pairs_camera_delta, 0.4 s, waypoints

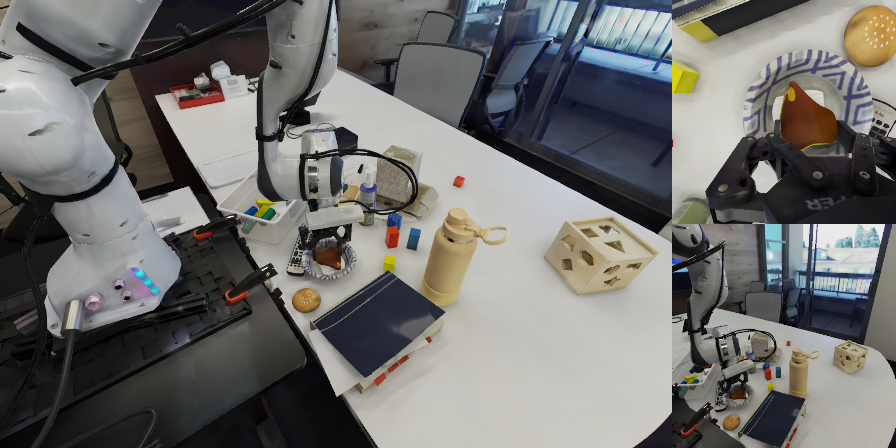R -24 87 890, 5 87 49, -97 17 -20, 70. Camera 684, 0 -75 -66

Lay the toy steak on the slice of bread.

position x=+2 y=+5 z=+7 rotation rx=-0.3 ry=+0.1 rz=+0.0 grip=-35
